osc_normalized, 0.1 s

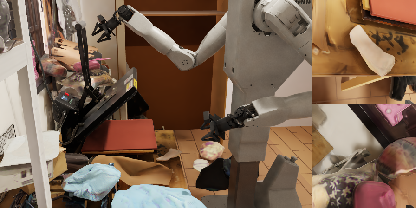R 810 -298 568, 78 8 -62, 51 -65 56, 54. L 317 253 216, 67 -48 -57, -15 -83 53, 55. Base. Camera 651 1492 819, -9 -93 -34, -100 10 0

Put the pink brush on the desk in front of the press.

[-0.011, -0.095, -0.048, 0.070, 0.038, -0.019, -0.20, 0.000, 0.000, 0.000, 0.000, 0.000, 0.000, -0.21, 0.000, 0.000, 0.000]
